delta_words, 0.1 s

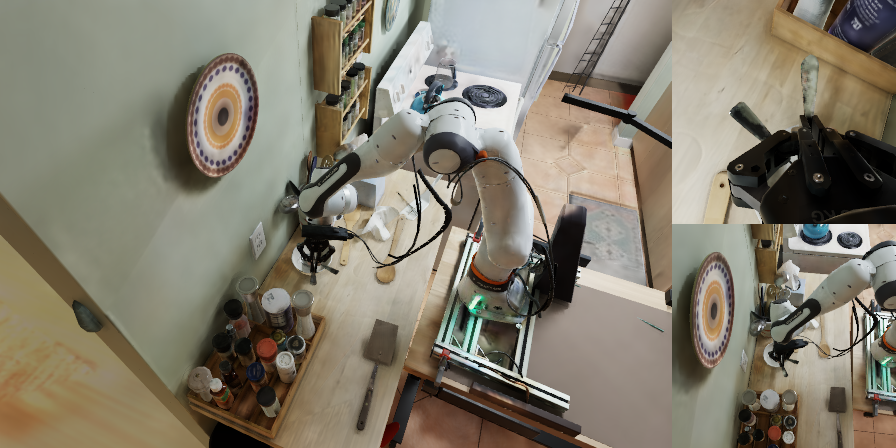R -71 1118 785, -13 86 -50, -99 -16 -2, 10. Camera 1193, 0 75 66, 100 0 0

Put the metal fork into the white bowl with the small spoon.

R left 5 down 1 away 2 tipaway 1 tipleft 2 close 10
